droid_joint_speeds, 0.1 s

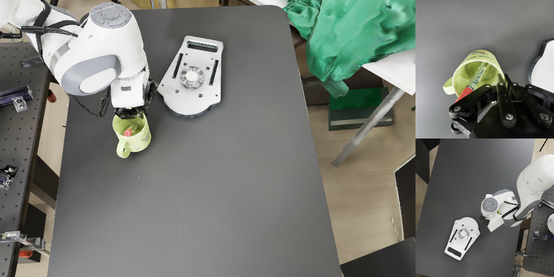R joints -37 23 34 -145 -40 160 77, 441 34 92, 0 1 -100, 68 73 0, 6. Camera 577 -449 910, 3 44 -90, 100 -6 1

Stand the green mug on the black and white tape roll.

[-0.06, -0.29, 0.40, 0.16, 0.75, -0.35, 0.10, 1.00]
